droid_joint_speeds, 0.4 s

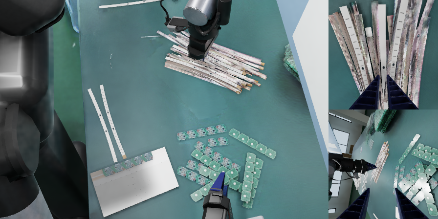R joints -18 -37 -11 -74 -104 81 -106, 411 -217 174, 41 85 -34, 17 -43 -89, 45. L joints -49 36 -39 -70 49 82 -86, 445 217 31, 4 5 -100, 60 80 6, 15. Camera 238 -471 1138, 5 43 -90, 99 -12 0

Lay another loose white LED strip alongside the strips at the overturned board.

[0.00, 0.00, 0.00, 0.00, 0.00, 0.00, 0.00, 0.55, 0.01, -0.02, -0.01, 0.04, -0.01, -0.04, 0.01, 0.86]
